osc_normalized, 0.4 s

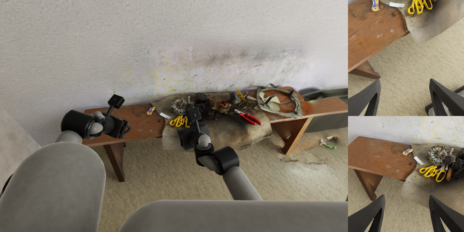R 500 30 335, 81 41 -43, 44 -90 -2, 54. L 510 281 338, 58 -26 -77, -43 -90 -1, 58. Base. Camera 63 61 857, 70 2 -72, 1 -100 -1

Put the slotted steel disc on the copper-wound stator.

[0.000, 0.000, 0.000, 0.000, 0.000, 0.000, -0.22, 0.000, 0.000, 0.000, 0.000, 0.000, 0.000, -0.34, 0.121, -0.034, 0.007]
